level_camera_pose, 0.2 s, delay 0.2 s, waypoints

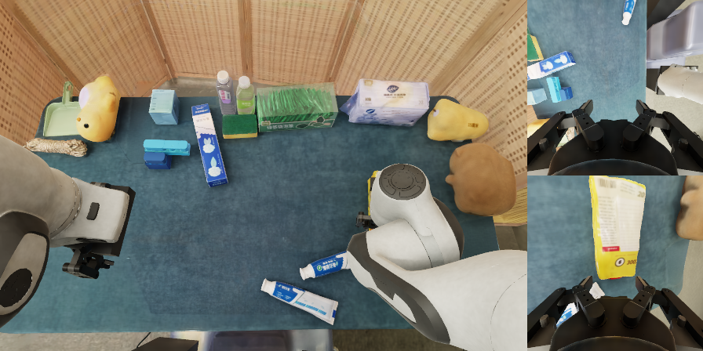R 323 754 140, 30 95 -6, 94 -30 -15, 85. L -263 533 85, -2 100 -3, -8 -3 -100, 85. Camera 831, 1 93 35, 100 -1 0
R581688285530595494594470485085 L434633271498600497492497400085

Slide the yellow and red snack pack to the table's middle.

R588694287511599499599489491085
